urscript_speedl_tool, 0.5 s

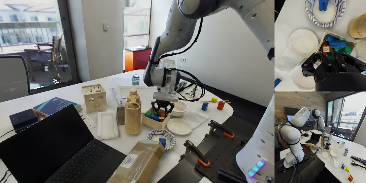R 164 580 766, -3 99 -15, -98 0 19, 42. Camera 632, 1 47 88, 100 -3 0

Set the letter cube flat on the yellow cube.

speedl(in_tool([-0.001, -0.001, 0.001, 0.00, 0.00, 0.00]), a=5)
rq_move(132)
